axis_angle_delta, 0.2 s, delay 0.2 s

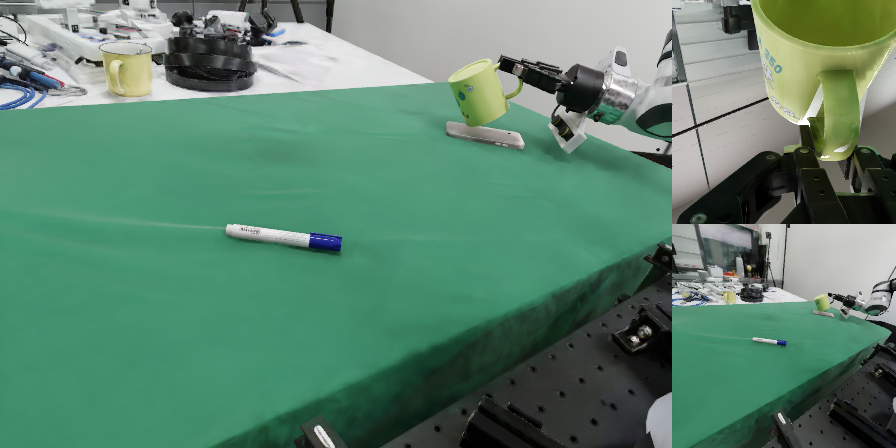R 578 -398 146, 69 71 14, -71 70 1, 18. Camera 38 359 315, 67 -52 -53, -55 -83 12

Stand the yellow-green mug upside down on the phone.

position: -2.1 -2.3 -3.2; rotation: -0.74 0.68 0.04 8.1; gripper: 0.0
